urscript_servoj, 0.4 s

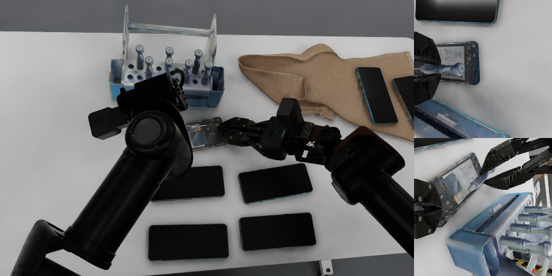R joints -32 -22 45 -70 -18 14 33, 543 13 20, 39 76 -52, 89 -46 0, 0. L joints -36 20 -38 -87 140 -47 78, 529 118 51, 19 -29 -94, 96 24 12, 14. Camera 152 207 889, 38 -16 -91, -6 -99 15
servoj([-0.5624, -0.3806, 0.7804, -1.2146, -0.3062, 0.2388, 0.5779]) # right
rq_move(255) # right
servoj([-0.6276, 0.3485, -0.6679, -1.5269, 2.4348, -0.8149, 1.3541]) # left
rq_move(218) # left

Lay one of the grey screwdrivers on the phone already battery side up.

servoj([-0.5644, -0.3814, 0.7825, -1.2153, -0.3067, 0.2487, 0.5809]) # right
servoj([-0.7206, 0.4848, -0.8737, -1.6557, 2.3885, -0.7812, 1.3514]) # left
rq_move(255) # left
